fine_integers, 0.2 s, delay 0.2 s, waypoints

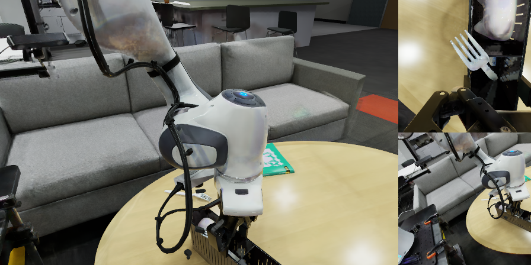R 623 -97 111, 2 0 -100, 95 30 2, 60. Camera 391 -423 601, 37 80 -48, 91 -42 0
62337,-9699,11098,18482,25224,221,5995

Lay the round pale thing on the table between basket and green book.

60022,-9848,11298,18586,25427,-39,4935
